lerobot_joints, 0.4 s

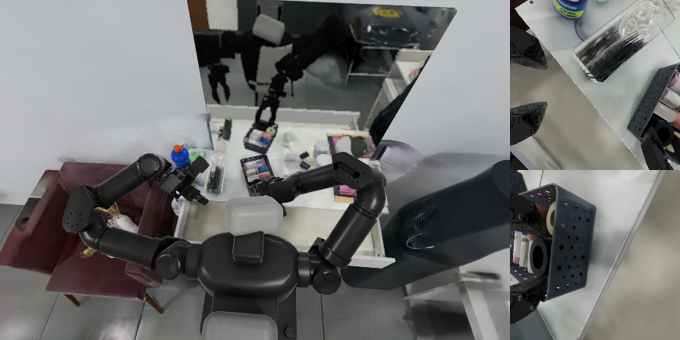R joints 38 -155 -41 -134 30 3 36, 427 -4 61, 52 30 -80, -50 87 0, 55. L joints 52 101 76 -128 159 76 55, 309 227 121, 26 -22 -94, -64 -76 0, 43. Camera -194 -28 1129, 55 3 -84, 7 -100 1
{"right_j1.pos": 38.2, "right_j2.pos": -155.4, "right_j3.pos": -40.9, "right_j4.pos": -133.9, "right_j5.pos": 29.9, "right_j6.pos": 3.3, "right_j7.pos": 35.7, "right_grip.pos": 60, "left_j1.pos": 51.8, "left_j2.pos": 101.0, "left_j3.pos": 76.4, "left_j4.pos": -128.0, "left_j5.pos": 159.0, "left_j6.pos": 76.3, "left_j7.pos": 54.9, "left_grip.pos": 46}

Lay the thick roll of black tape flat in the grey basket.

{"right_j1.pos": 35.1, "right_j2.pos": -153.2, "right_j3.pos": -41.8, "right_j4.pos": -135.0, "right_j5.pos": 27.8, "right_j6.pos": 0.5, "right_j7.pos": 35.6, "right_grip.pos": 75, "left_j1.pos": 51.8, "left_j2.pos": 101.0, "left_j3.pos": 76.4, "left_j4.pos": -128.0, "left_j5.pos": 159.0, "left_j6.pos": 76.3, "left_j7.pos": 54.9, "left_grip.pos": 46}
